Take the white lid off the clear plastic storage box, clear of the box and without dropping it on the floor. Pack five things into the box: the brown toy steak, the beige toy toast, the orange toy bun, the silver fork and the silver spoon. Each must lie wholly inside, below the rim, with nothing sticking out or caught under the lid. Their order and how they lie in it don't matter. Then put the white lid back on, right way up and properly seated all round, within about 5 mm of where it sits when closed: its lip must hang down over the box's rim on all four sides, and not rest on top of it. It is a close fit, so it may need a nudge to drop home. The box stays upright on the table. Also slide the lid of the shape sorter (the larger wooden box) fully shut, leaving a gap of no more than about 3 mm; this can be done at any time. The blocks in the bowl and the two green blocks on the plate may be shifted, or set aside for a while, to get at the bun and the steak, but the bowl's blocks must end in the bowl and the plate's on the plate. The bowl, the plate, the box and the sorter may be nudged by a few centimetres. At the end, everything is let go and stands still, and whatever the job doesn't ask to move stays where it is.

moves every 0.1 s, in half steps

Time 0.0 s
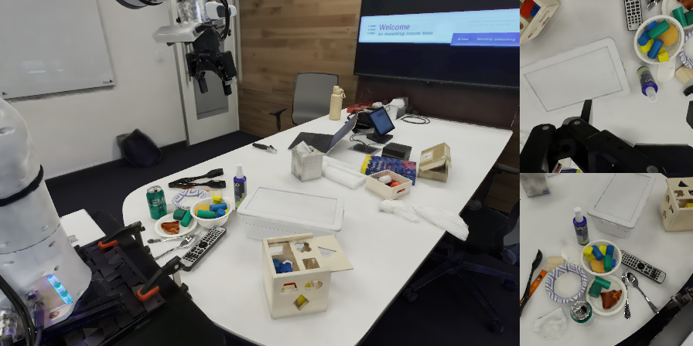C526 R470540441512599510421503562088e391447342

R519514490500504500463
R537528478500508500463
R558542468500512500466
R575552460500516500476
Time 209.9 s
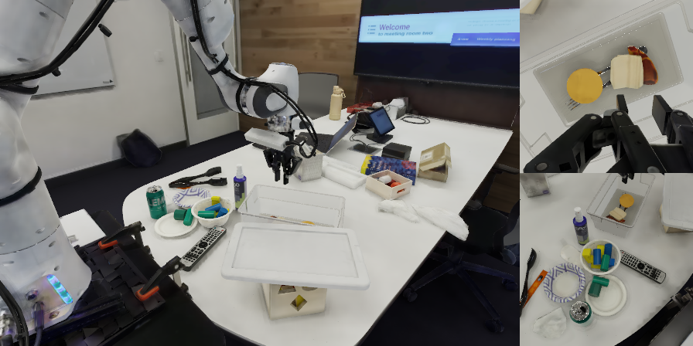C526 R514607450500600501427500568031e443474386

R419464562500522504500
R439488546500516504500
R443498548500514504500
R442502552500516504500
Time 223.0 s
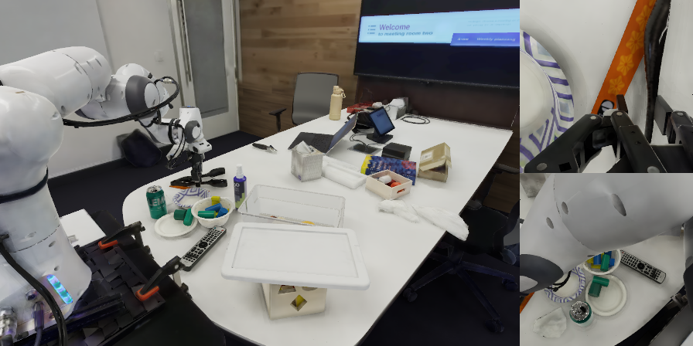C526 R427656532500600501499499600031e409536427

R498508496
R500500504
R499498506
R501498506
R501498506
R501498506
R501500506
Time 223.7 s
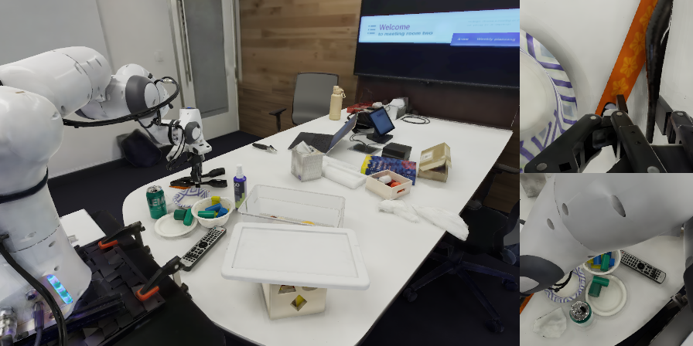C526 R427656532499600501499499600031e409536427

R500500504
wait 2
R500504500
R500504500
R500504500
R500504500
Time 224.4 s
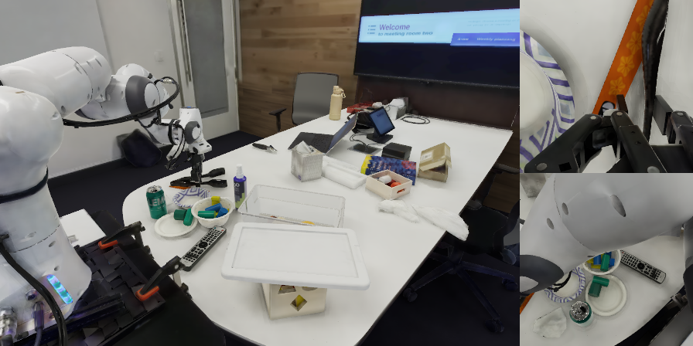C526 R427656532500600501499499600031e409536427

R500504498
hold
hold
hold
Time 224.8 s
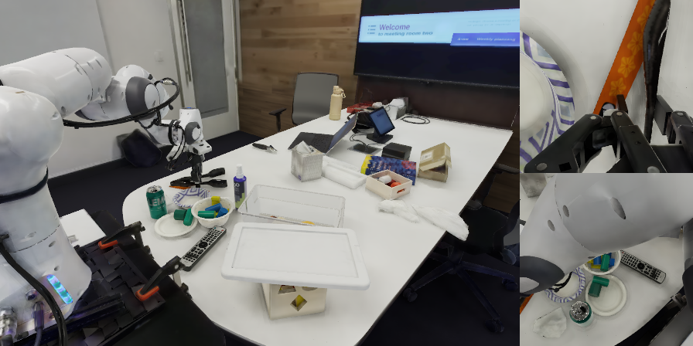C526 R427656532500600501499499600031e409536427

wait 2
R500486502
R499474506
R499440506
R500410504
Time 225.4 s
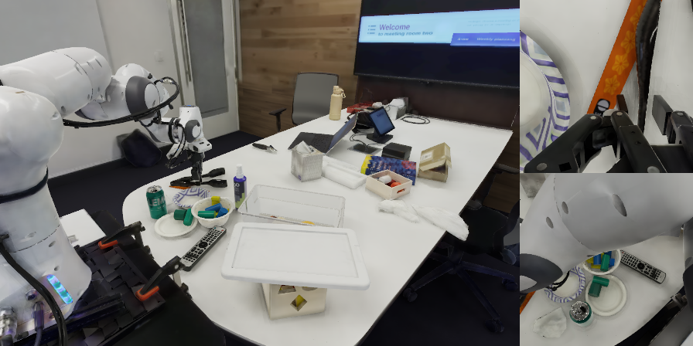C526 R427653534500600502499498600031e409534427

R502374482498500500520
R503352456496502500520
R503340430494502499517
R499378430494502499508
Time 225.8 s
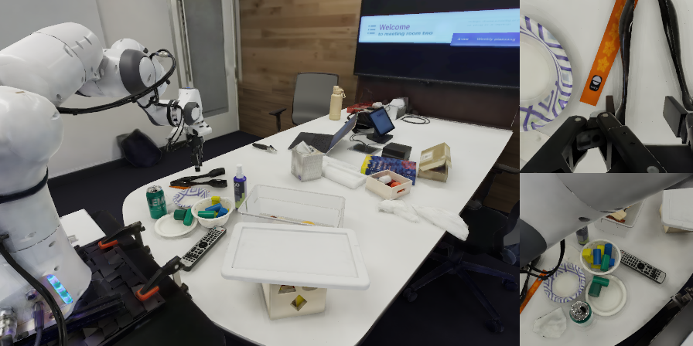C526 R429635535500600503499497600051e410519426

R499380417494502501500
R503388398
R512382383
R519398373498502500500
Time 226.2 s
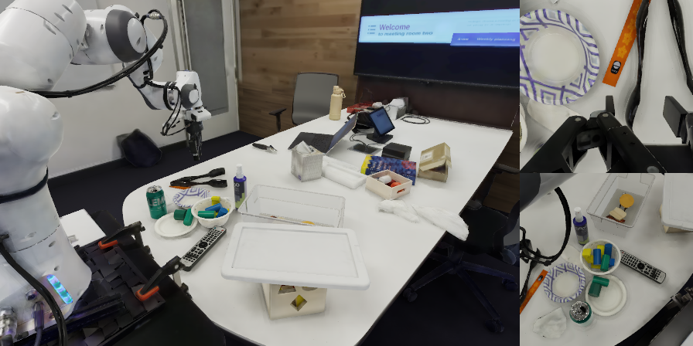C526 R432619526500600501500499600051e409500422

R521416372
R522436370
R511458395
R513472395
